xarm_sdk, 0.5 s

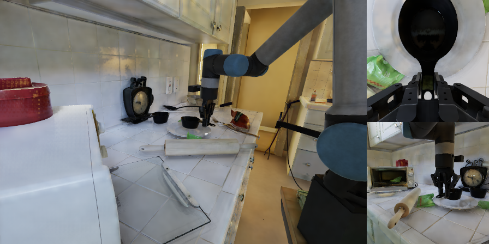R 357 378 74, 0 0 -100, 86 -51 0, 19. Camera -410 495 317, 95 -2 -31, 0 -100 6
arm.set_servo_cartesian([357.0, 378.0, 74.2, -179.7, 0.0, 59.5])
arm.set_gripper_position(193)

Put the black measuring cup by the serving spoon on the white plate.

arm.set_servo_cartesian([360.8, 381.2, 51.0, -179.7, 0.0, 59.5])
arm.set_gripper_position(50)
